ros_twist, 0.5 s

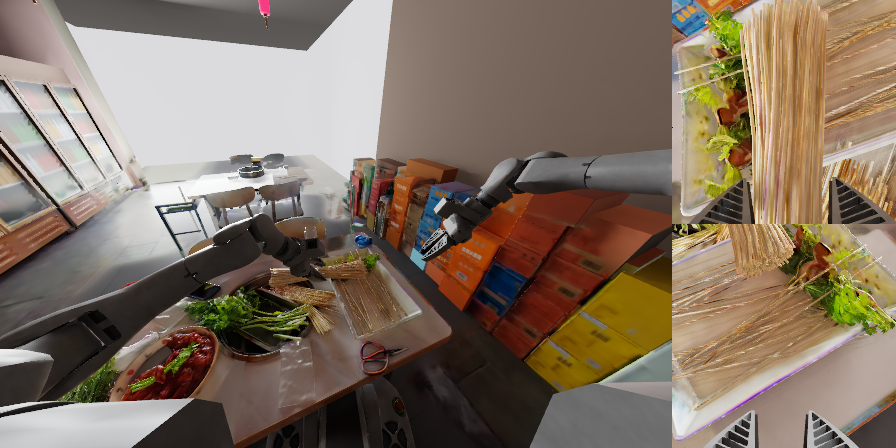R 398 -313 222, 9 46 -88, 98 -21 0, 31. L 397 62 144, 39 -44 -81, -92 -10 -38, 51. Base. Camera -120 26 664, 86 -3 -51, -3 -100 0

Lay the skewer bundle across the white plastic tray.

right_twist: {linear: {x: -0.002, y: 0.000, z: -0.002}, angular: {x: 0.00, y: 0.01, z: 0.00}}
right_gripper: {position: 0.033}
left_twist: {linear: {x: -0.023, y: -0.256, z: -0.002}, angular: {x: -0.01, y: -0.02, z: -0.01}}
left_gripper: {position: 0.044}
cmd_vel: {linear: {x: 0.000, y: 0.000}, angular: {z: 0.000}}
